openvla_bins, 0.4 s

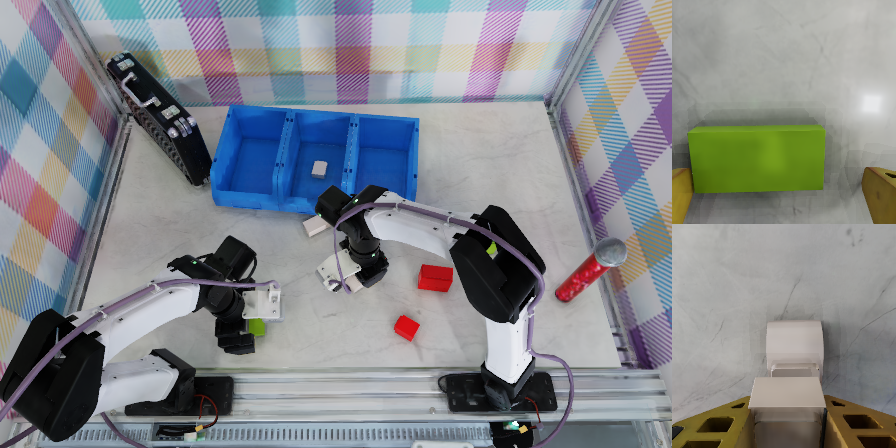R 57 101 981, 3 51 86, -56 -71 44, 31. L -175 201 958, 25 49 84, 8 85 -52, 87. Camera 950, -2 -50 -87

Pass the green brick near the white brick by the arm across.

128 128 128 128 128 128 0 129 131 132 127 128 128 233
